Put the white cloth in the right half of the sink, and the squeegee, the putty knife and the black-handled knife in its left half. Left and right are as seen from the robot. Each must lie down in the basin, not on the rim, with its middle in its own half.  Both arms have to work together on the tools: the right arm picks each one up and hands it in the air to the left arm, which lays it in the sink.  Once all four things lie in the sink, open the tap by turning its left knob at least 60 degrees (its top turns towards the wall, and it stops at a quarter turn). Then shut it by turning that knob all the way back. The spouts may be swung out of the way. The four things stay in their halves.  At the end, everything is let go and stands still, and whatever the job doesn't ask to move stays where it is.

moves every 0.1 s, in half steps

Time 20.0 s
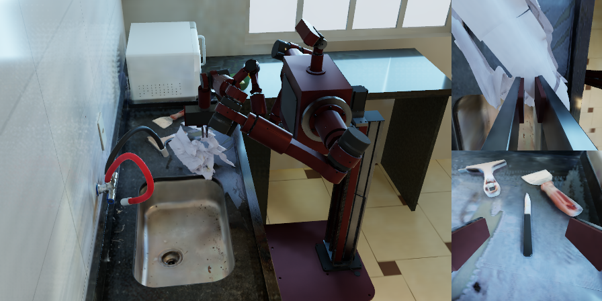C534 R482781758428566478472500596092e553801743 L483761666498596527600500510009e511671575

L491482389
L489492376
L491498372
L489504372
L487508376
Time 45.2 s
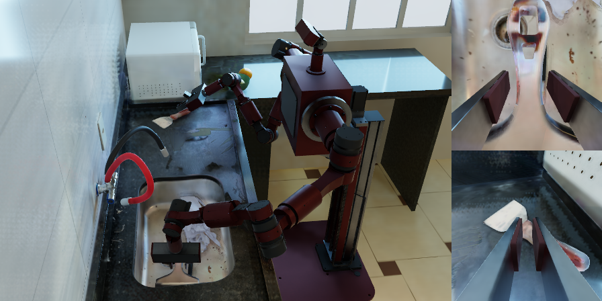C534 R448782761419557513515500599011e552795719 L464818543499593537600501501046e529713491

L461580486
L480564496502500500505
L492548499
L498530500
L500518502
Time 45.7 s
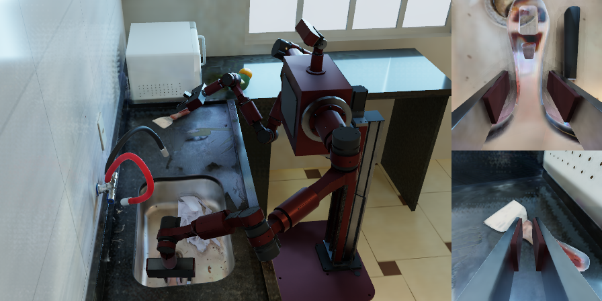C534 R448782761419557513515500599011e552795719 L459833540499593537600500501046e525725498

L500508502500500500514
L500502500500500500512
hold
hold
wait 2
R492506501500506500500
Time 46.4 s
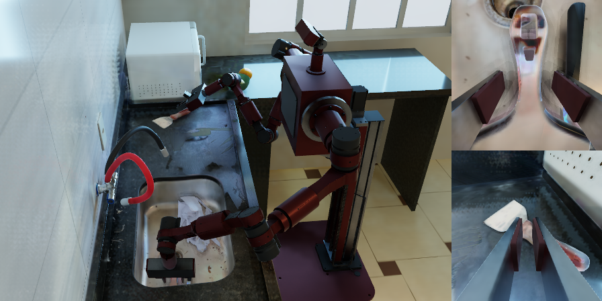C534 R448782761419557513515500599011e552795719 L459834541499593537600501501058e524725498

R484510502500510500500
R472518503500518500500
R461524504500524500500
R472528501500516500500
R484530500500510500500
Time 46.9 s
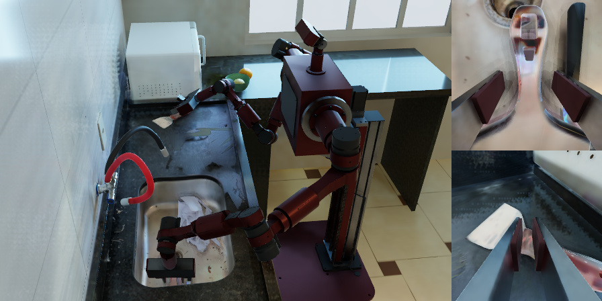C534 R440787763422557526532501595011e552792712 L459834541499593537600501501058e524725498

R494522499
R500514498
R500506500
hold
hold
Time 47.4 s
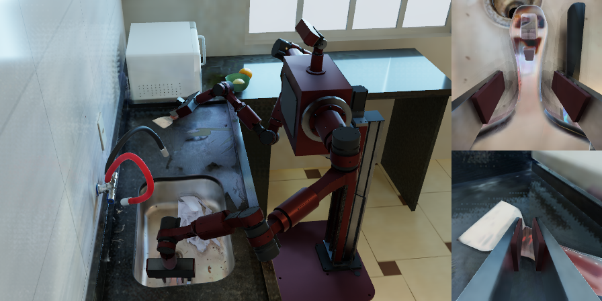C534 R439789763422556527533500594011e554792711 L459834541499593537600501501058e524725498

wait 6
R500502500
hold
R502502496
R507502493
R514500485
R518502480
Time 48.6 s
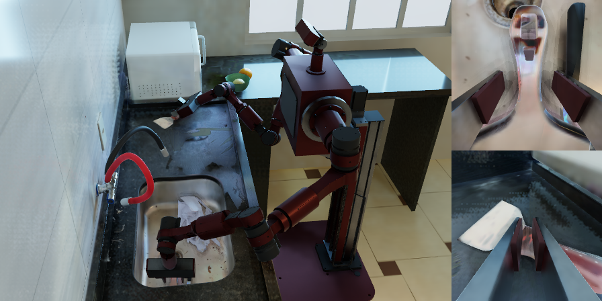C534 R441789761422556527533500594011e556792709 L459834541499593537600501501058e524725498

R514502485
R514502485
R516500482
R516502484
R514502483
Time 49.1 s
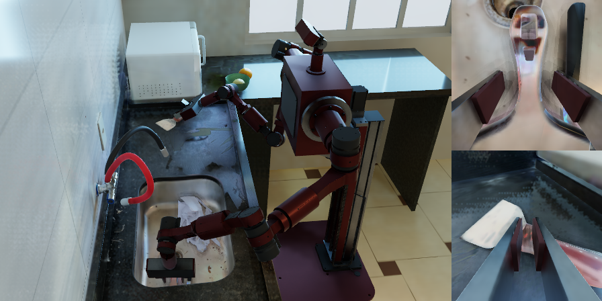C534 R445789756422556527533500594011e561791706 L459834541499593537600501501058e524725498

R514502483
R514502483
R511502489
R509502489
R509502489
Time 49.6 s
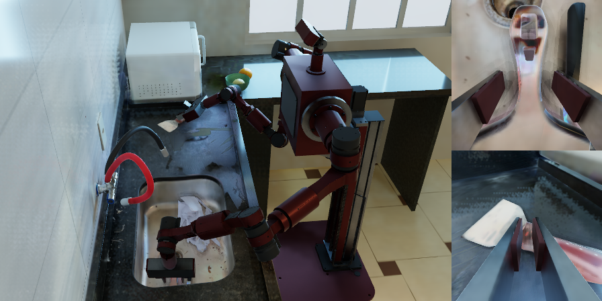C534 R448789752422556527533500594011e565790703 L459834541499593537600501501058e524725498

R509502489
R509502491
R509502491
R507502493
R505502494
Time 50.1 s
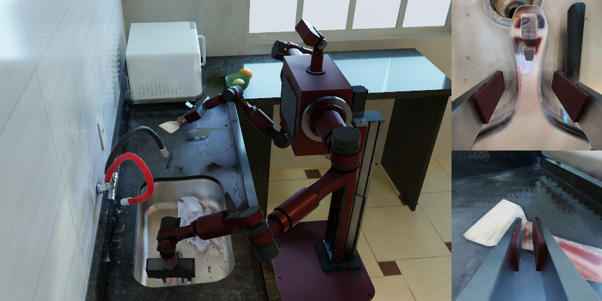C534 R450789750422556527533500594011e568790701 L459834541499593537600501501058e524725498

R507502495
R507502495
R505502494
R505502494
R504502496
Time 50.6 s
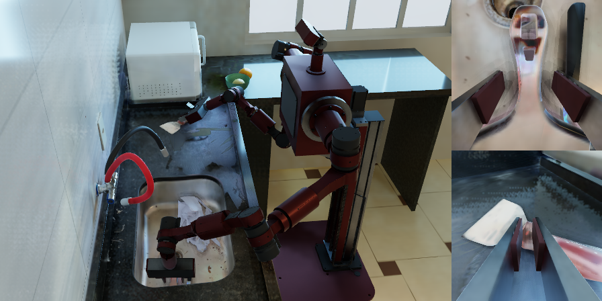C534 R451789749422556527533500594011e570789700 L459834541499593537600501501058e524725498

R504502496
R504502496
R504502496
R502500496
R502502496
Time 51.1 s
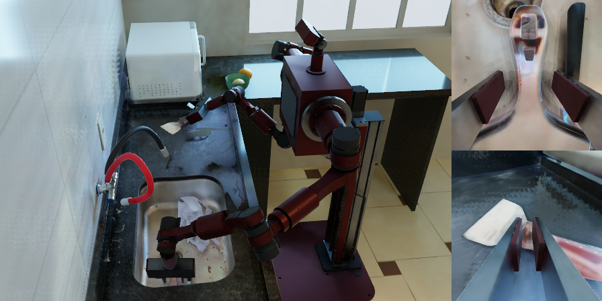C534 R452789748422556527533500594011e571789699 L459834541499593537600501501058e524725498

R502502498
R502502498
R504502496
R504502496
R504502496
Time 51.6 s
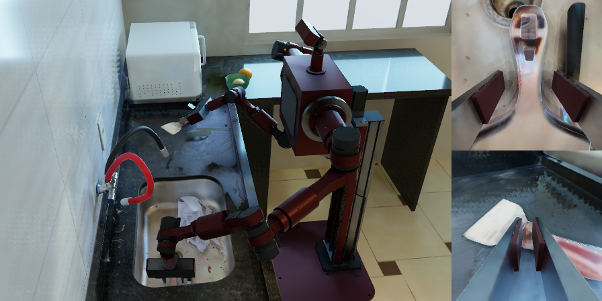C534 R453789747422556527533500594011e572788699 L459834541499593537600501501058e524725498

R504500496
hold
hold
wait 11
R500484500
R500468500
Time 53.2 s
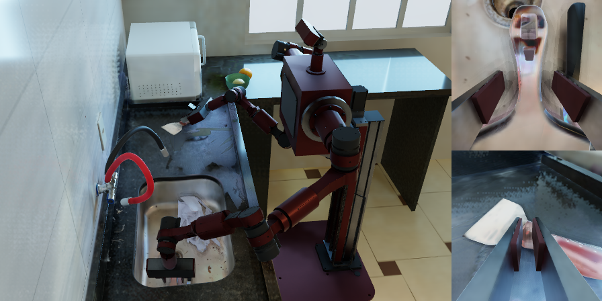C534 R454789746422557527533500594011e572788698 L459834541499593537600501501058e524725498

R508468505500484500508
R513474509500470498508
R519484514500462498516
R522492516500456498514
R524496521502454498517
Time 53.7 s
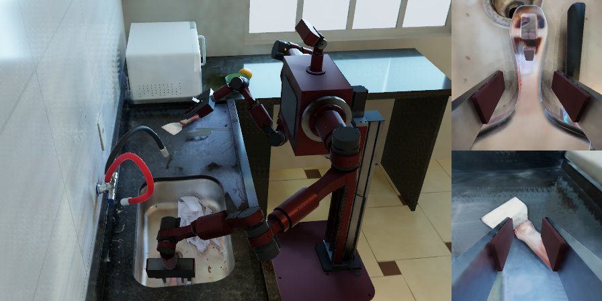C534 R459784748419559500500500600038e563796716 L459834541499593537600501501058e524725498

R526496523502454498514
R526496521500452496516
R524494517500452498513
R526496519502454498517
R526496517502454496514
